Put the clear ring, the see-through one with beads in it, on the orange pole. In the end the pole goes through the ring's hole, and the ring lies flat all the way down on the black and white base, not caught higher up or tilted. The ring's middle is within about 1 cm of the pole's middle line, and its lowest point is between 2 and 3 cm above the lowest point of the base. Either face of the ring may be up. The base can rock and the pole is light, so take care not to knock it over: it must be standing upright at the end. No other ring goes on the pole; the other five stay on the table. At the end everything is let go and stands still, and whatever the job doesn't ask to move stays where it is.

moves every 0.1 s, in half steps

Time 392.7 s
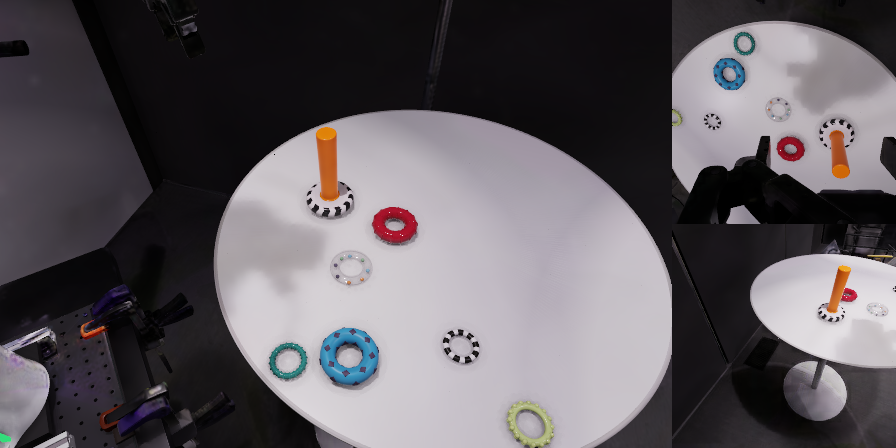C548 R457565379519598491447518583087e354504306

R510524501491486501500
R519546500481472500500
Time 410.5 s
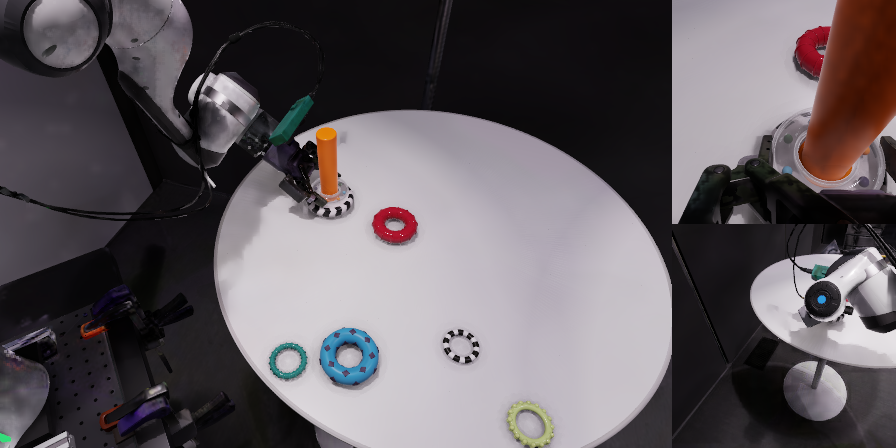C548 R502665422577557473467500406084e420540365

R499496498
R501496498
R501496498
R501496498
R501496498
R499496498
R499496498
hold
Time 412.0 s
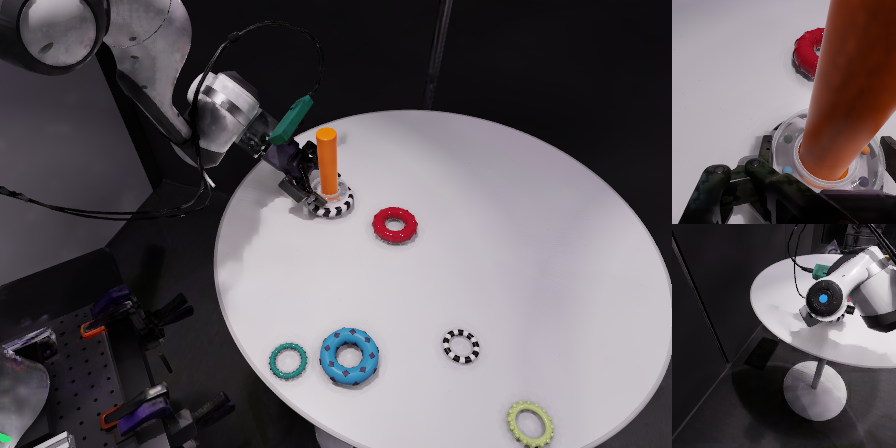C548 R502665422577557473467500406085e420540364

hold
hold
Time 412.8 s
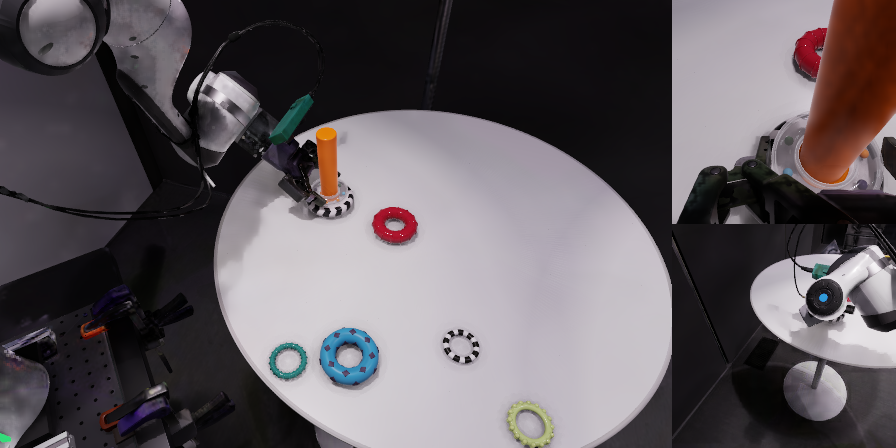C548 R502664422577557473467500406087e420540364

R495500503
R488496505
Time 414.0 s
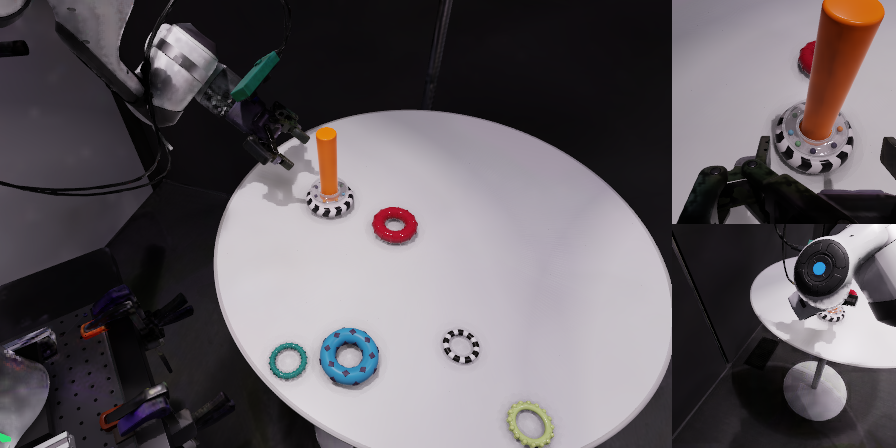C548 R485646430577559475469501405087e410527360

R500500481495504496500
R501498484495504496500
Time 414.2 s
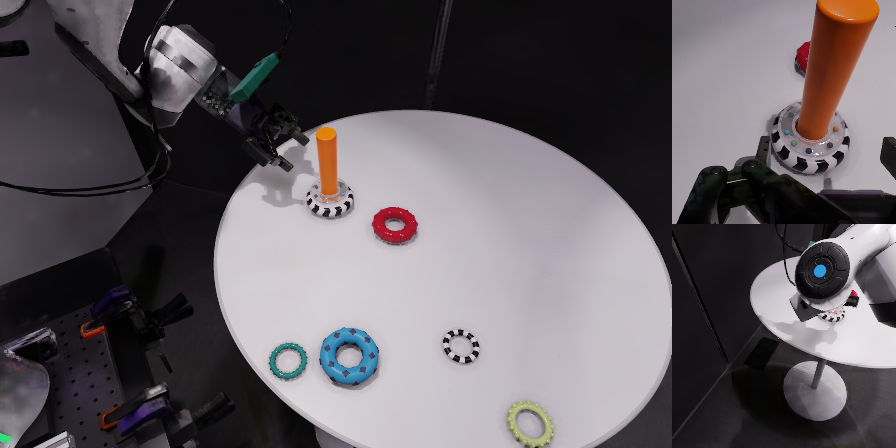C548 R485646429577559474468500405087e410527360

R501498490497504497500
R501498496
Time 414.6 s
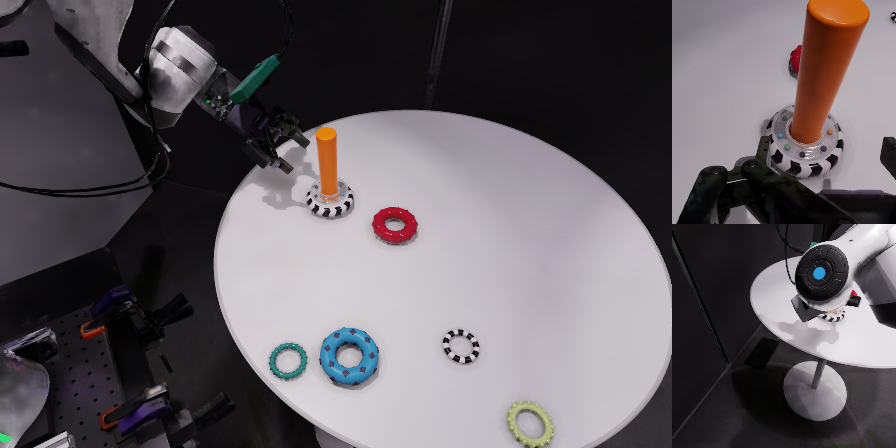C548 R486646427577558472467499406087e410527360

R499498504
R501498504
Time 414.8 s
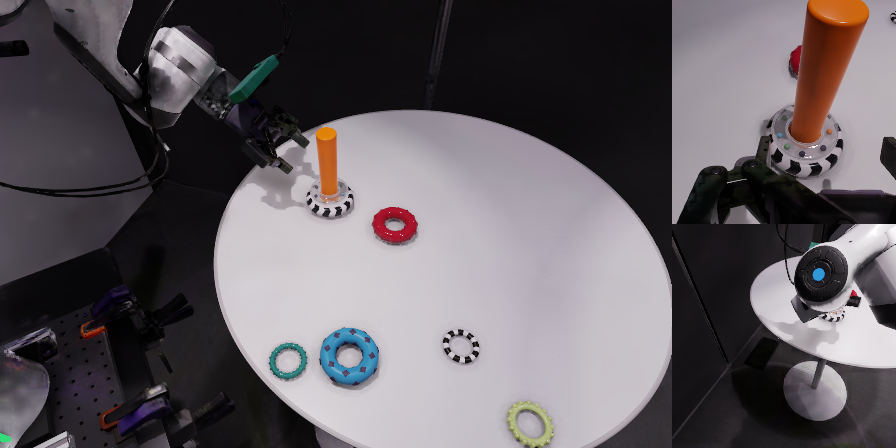C548 R485646427577558472467499406087e409527360

R501498504
R503498503
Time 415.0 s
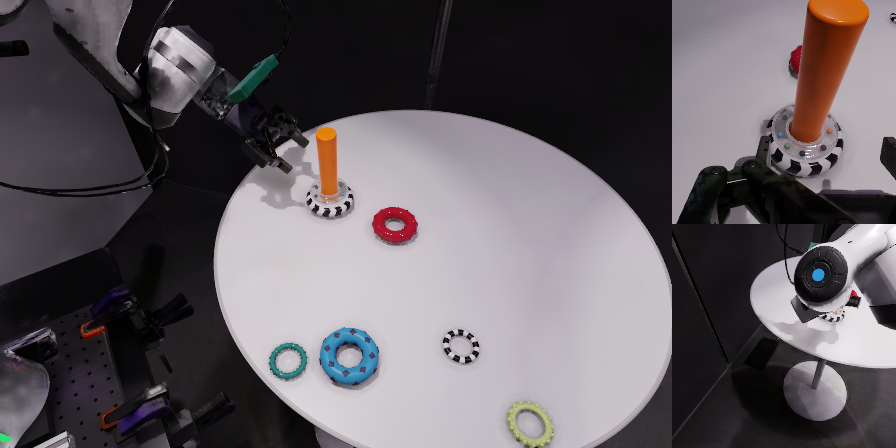C548 R485646427577558472467499406087e409527360

hold
hold
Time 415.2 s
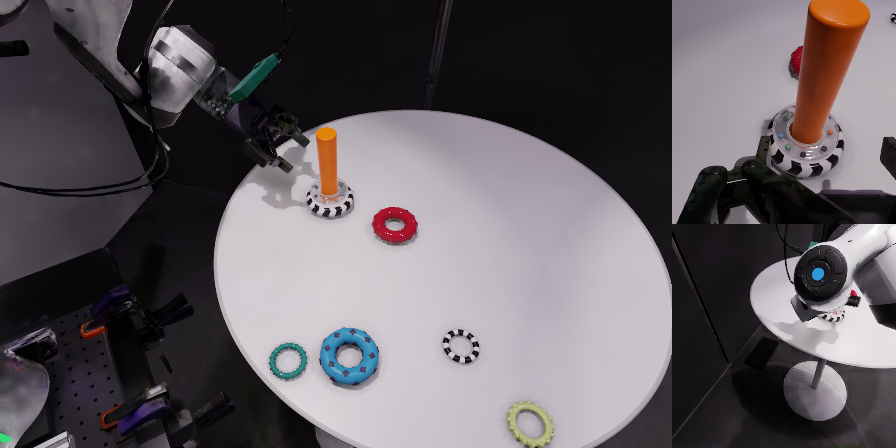C548 R486646427577557472467499406087e409527360

hold
hold
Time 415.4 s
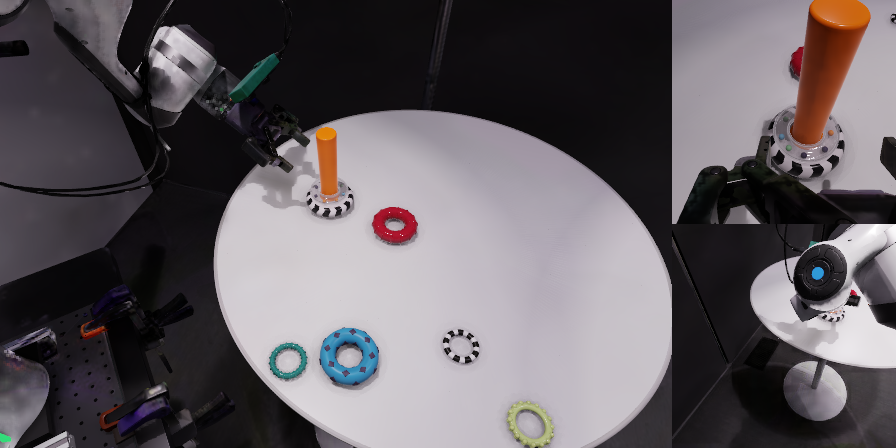C548 R486646428577557472467499406087e409527360

hold
hold
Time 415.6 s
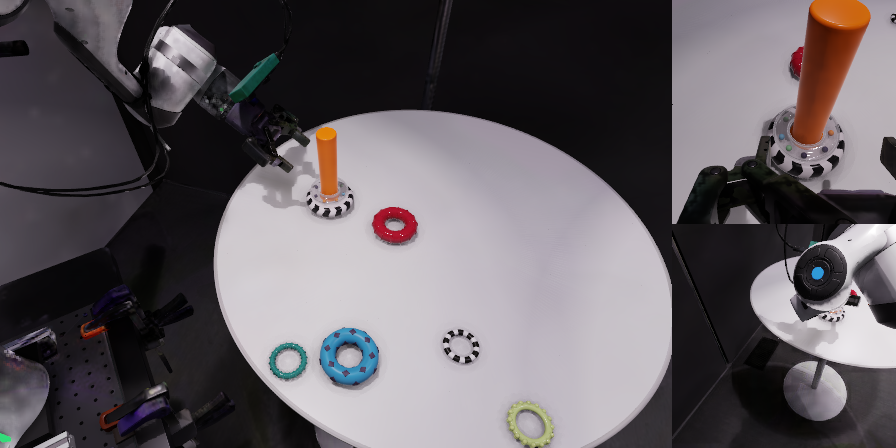C548 R486646428577557472467499406087e409527360

hold
hold
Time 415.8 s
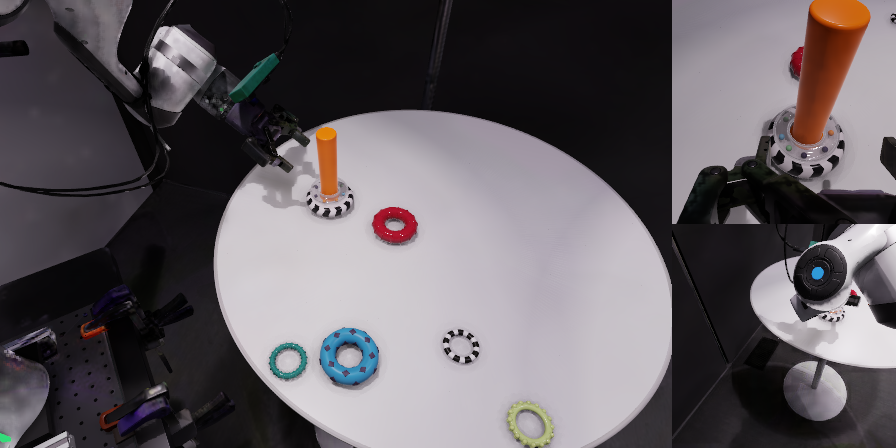C548 R486646428577557472467499406087e409527360

hold
hold
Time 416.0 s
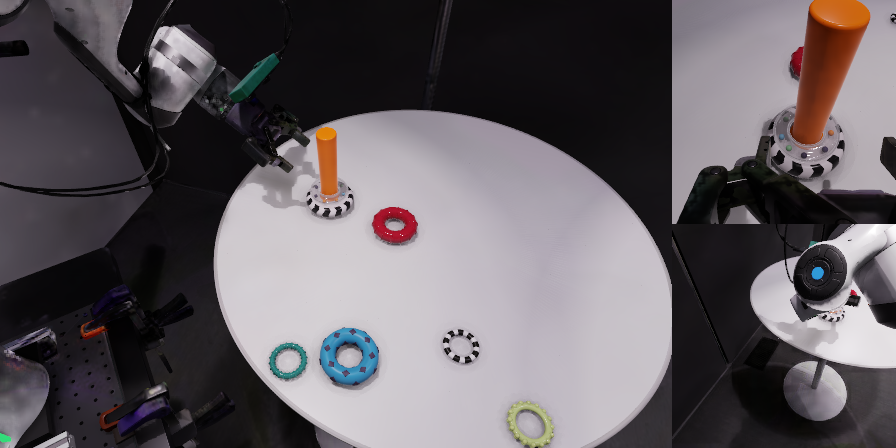C548 R486646428577557472467499406087e409527360

hold
hold
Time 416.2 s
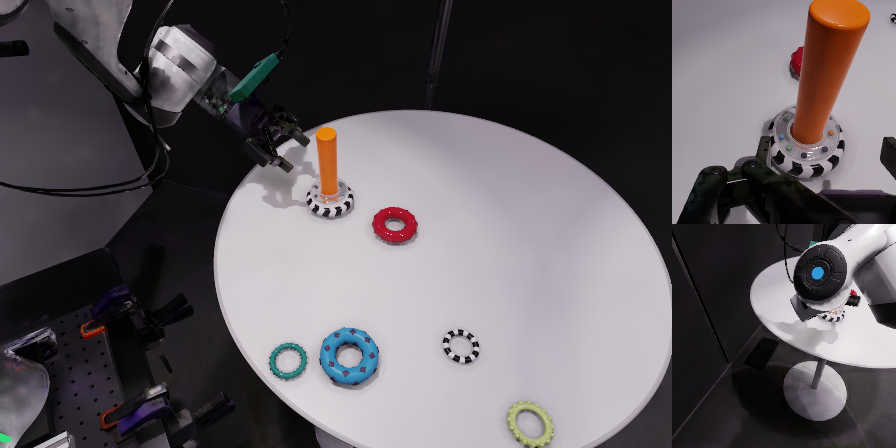C548 R486646428577557472467499406087e409527360

hold
hold
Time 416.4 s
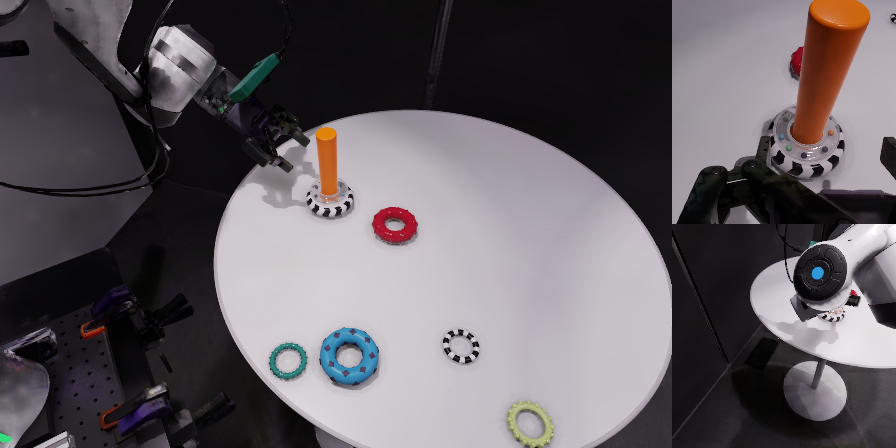C548 R486646428577557472467499406087e409527360

done
